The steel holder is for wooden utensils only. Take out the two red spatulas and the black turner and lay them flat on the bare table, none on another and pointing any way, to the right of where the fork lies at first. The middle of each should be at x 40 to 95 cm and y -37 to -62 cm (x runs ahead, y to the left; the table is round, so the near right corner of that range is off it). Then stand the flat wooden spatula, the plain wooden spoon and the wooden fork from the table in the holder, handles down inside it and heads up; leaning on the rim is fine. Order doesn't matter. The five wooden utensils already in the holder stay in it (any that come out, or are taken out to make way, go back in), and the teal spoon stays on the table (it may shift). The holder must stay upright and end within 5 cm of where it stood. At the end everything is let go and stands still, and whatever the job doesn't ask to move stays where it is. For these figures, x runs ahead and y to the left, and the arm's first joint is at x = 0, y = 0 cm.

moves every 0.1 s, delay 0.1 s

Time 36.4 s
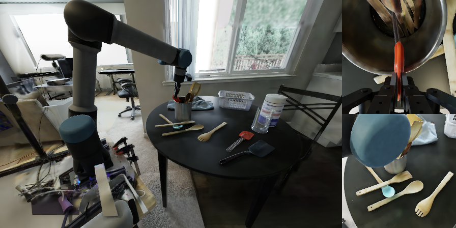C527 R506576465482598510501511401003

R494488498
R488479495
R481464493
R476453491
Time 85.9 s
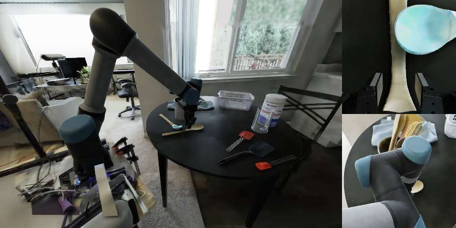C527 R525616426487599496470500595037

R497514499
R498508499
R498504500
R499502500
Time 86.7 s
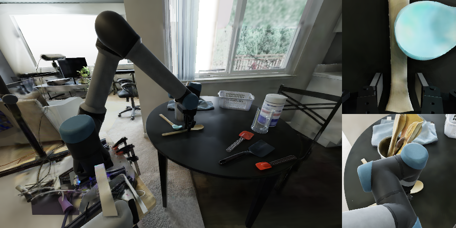C527 R524621425486599495469500595037

R499501500500500500463
R500501500500500500463
hold
R500500500500500500477
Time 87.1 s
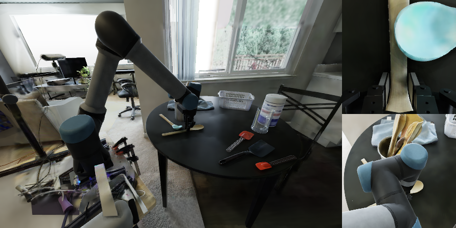C527 R524621425486599495469500595022

R500500500500500500478
R500499500500500500478
R500499500500500500478
R504491488
R508483476
R510466478502499495490
R510451484504498490490
R507435498506497484490
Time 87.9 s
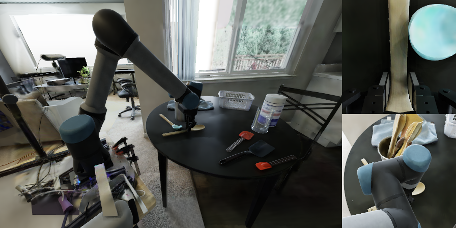C527 R526618422487599496469500595022

R505423511508496479490
R503415521509496475490
R502432519508497480490
R500430523508497478490
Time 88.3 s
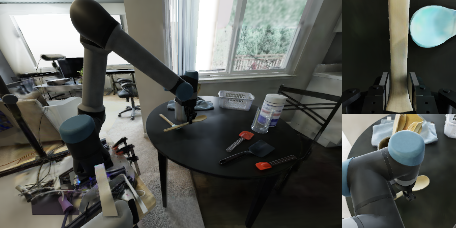C527 R527602423502600501466500594022

R500429526509496477490
R499423531510496475490
R499418537511495473490
R499436530509496479490
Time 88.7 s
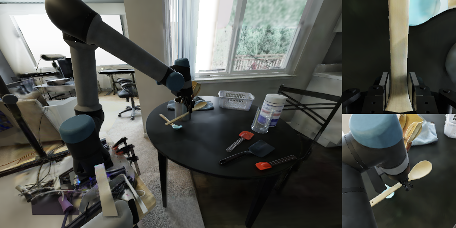C527 R527585429521597508463500593022

R498435533509496478490
R498435536510496477490
R498431542511496475490
R498428549512495473490
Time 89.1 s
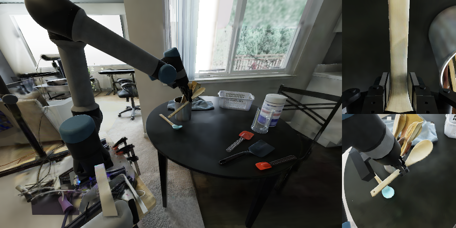C527 R527570437538591516460501592022

R497426554513495472490
R496427558514495471490
R496444545511496478490
R496445546511496478490
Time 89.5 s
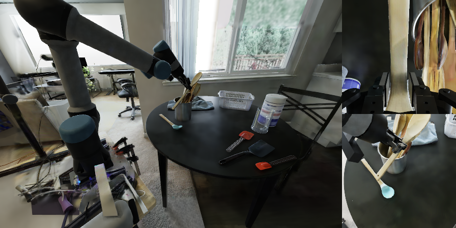C527 R527553449557578526456501590022

R496444548511495477490
R496439554512495475490
R496435559513494473490
R496432562514494471490
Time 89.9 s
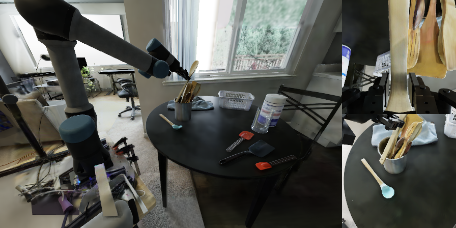C527 R527541460569563535453502588022

R497447548511495478490
R497462533508497485490
R498477519505498491490
R499487510503499495490
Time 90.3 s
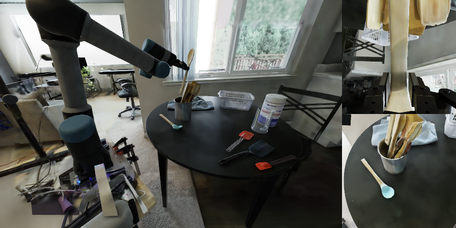C527 R526528472578546543450504587022

R500492505502500497490
R500494503
R500496501
R500497500
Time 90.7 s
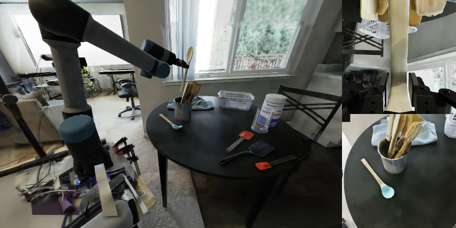C527 R526526474579542544450504586022

hold
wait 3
R501508500
R502526500
R503553500
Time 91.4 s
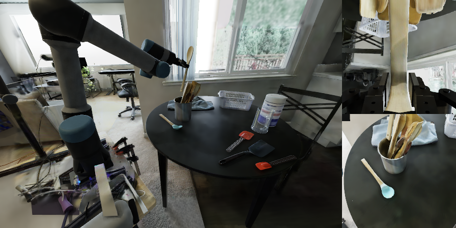C527 R526526474580542544450504587022

R502582499
R498604495
R492616490
R486615486
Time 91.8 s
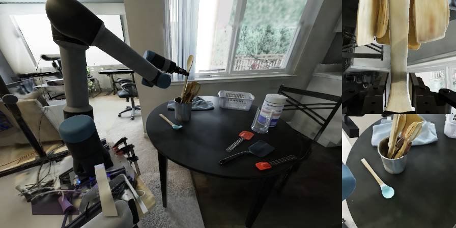C527 R527542474580541544450503587022

R483603483
R483580485
R487554488
R491533492
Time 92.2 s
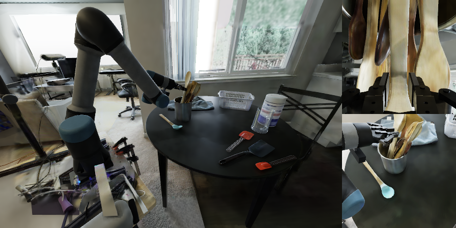C527 R524566471580541544450503587022

R495518495
R497510497
R498506498
R499504499
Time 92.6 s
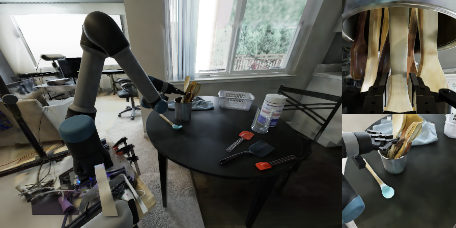C527 R522572470580541544450503587022

R500502499
hold
hold
R500499500500500500533
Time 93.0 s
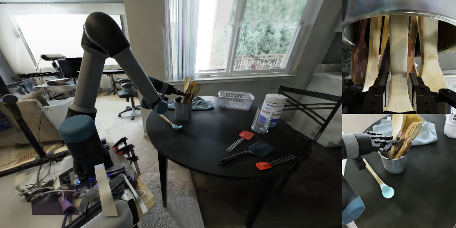C527 R522573470579542544450504587022

R500498500500500500533
R499498500500500500533
R499498500500500500533
R499497500500500500525
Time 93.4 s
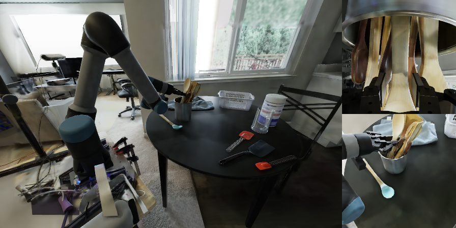C527 R522573469579542544450504587037

R498497500500500500509
R487487493
R476477487
R465464481
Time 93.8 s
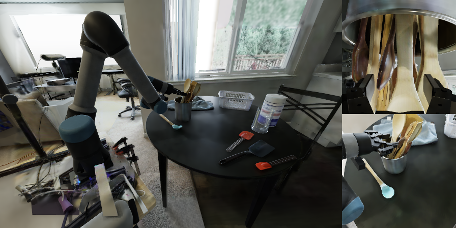C527 R521572469579542544450504587054

R457454476
R451446473
R448442471
R446439470
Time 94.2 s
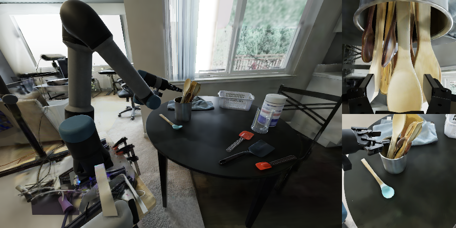C527 R512562464579542544450504587054

R445438469
R458453476
R471468484
R483482491
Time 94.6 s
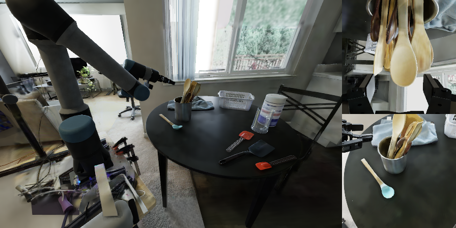C527 R499547457579542544450504587054

R492492495
R496496498
R498499499
hold
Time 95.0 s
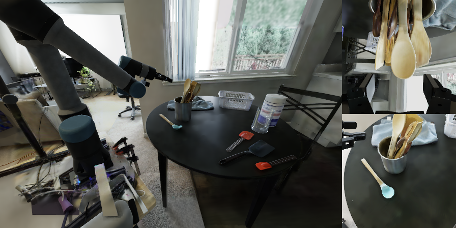C527 R496544455579542544450504587054

hold
hold
hold
hold
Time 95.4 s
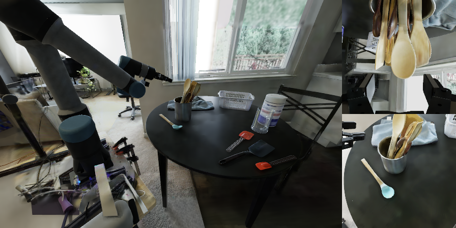C527 R496544455579542544450504587054

hold
hold
hold
hold
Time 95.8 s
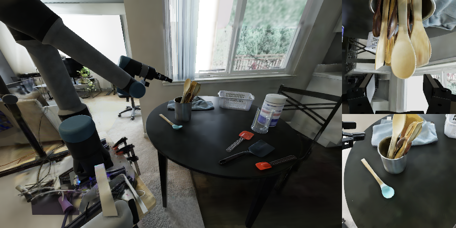C527 R496544455579542544450504587054

hold
hold
hold
hold
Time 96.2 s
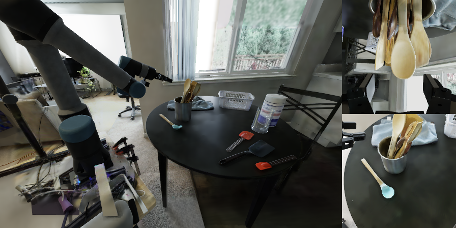C527 R496544455579542544450504587054

done
